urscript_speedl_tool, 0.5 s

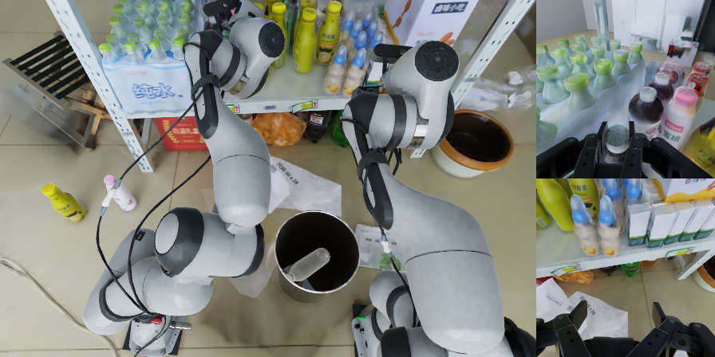R 300 618 622, 8 82 56, 99 0 -13, 86. L -154 588 857, -49 47 73, 83 0 55, 32. Camera 1138, 2 85 52, 100 -2 0

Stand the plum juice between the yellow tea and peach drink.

speedl(in_tool([0.000, 0.000, 0.000, 0.00, 0.00, 0.00]), a=5) # right
rq_move(10) # right
speedl(in_tool([-0.053, -0.044, -0.143, 0.00, 0.01, 0.01]), a=5) # left
rq_move(255) # left
